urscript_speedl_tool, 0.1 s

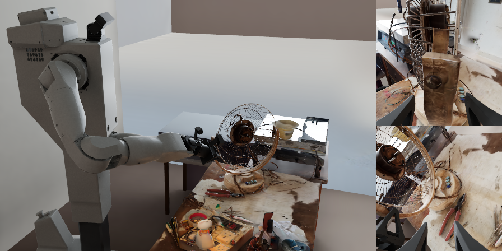R 130 712 1563, 67 46 59, 29 57 -77, 29. L 119 764 1773, 89 15 43, 44 -3 -90, 55. Base. Head 5 46. Camera 1019, 0 34 94, 100 0 0

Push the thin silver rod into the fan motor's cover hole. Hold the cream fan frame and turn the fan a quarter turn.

speedl(in_tool([0.000, 0.000, 0.000, 0.00, 0.00, 0.00]), a=5) # right
rq_move(170) # right
speedl(in_tool([0.046, 0.075, -0.146, -0.68, 0.11, 0.05]), a=5) # left
rq_move(43) # left
set_base([0.000, 0.000, 0.00])
set_head([0.00, 0.00])
